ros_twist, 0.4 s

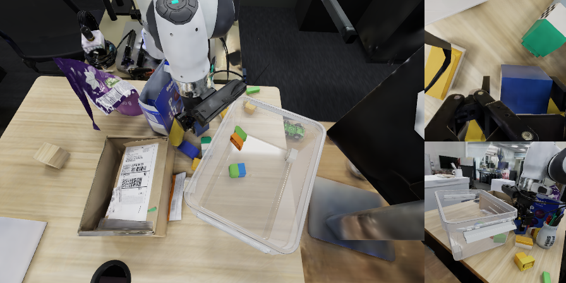R 425 166 35, 2 7 -100, 69 -73 -4, 69. Camera 753 194 554, -46 1 -89, 1 100 1

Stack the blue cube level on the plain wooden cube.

twist: {linear: {x: 0.001, y: -0.001, z: 0.001}, angular: {x: 0.00, y: 0.00, z: 0.00}}
gripper: {position: 0.069}
